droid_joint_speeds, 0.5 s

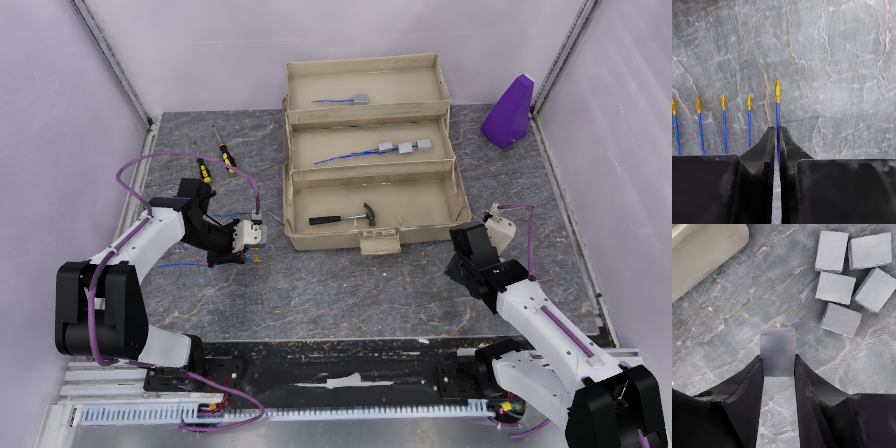R joints 20 55 29 -31 23 43, 228 -265 78, 62 -19 -77, -45 -88 -15, 24. L joints -3 82 49 -50 35 82, 243 223 74, 7 -59 -81, -100 -7 -4, 1. Camera -166 -18 943, 50 3 -86, 2 -100 -2

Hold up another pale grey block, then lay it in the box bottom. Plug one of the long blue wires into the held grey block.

[0.38, -0.07, 0.09, -0.11, 0.23, 0.60, 1.00, -0.41, -0.03, 0.11, 0.10, 0.09, -0.90, 1.00]
